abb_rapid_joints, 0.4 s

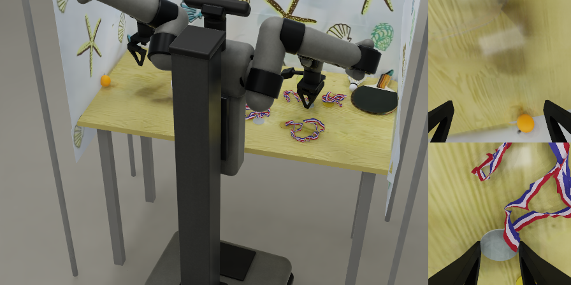R joints -53 60 -69 -121 -1 57 -56, 421 -196 12, 0 0 -100, 99 -14 0, 37. L joints -34 127 -41 -142 7 -1 -55, 319 353 134, 0 0 -100, -98 18 0, 89. Torso joints 509. Base. Camera -1504 -576 1332, 74 28 -61, 35 -94 0
T_ROB_R: MoveAbsJ [-52.6,60.3,-69.5,-121.2,-1.4,56.6,-56.4], vmax, fine, tool0;
T_ROB_R: g_MoveTo 37.3;
T_ROB_L: MoveAbsJ [-34.3,126.6,-41.2,-142.3,7.2,-0.6,-55.5], vmax, fine, tool0;
T_ROB_L: g_MoveTo 89.1;
Set_torso [509.2];
Set_base [0.0,0.0,0.0];

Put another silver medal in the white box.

T_ROB_R: MoveAbsJ [-58.6,60.5,-69.5,-126.7,0.3,61.9,-60.2], vmax, fine, tool0;
T_ROB_R: g_MoveTo 24.5;
Set_base [-0.1,0.2,0.0];
